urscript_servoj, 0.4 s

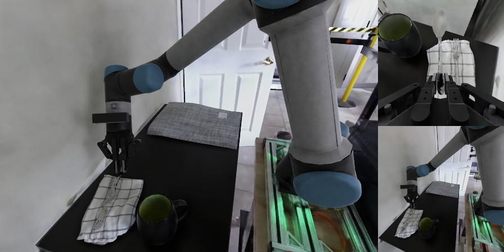R joints -186 -67 102 -108 -60 -123, 544 202 129, -21 52 -83, 92 38 1, 12. Camera 205 523 533, 28 -79 -54, -95 -32 -3
servoj([-3.2454, -1.1621, 1.7769, -1.8828, -1.0482, -2.1527])
rq_move(218)

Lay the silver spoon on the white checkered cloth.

servoj([-3.2692, -1.0822, 1.7699, -1.9287, -1.0178, -2.1475])
rq_move(255)
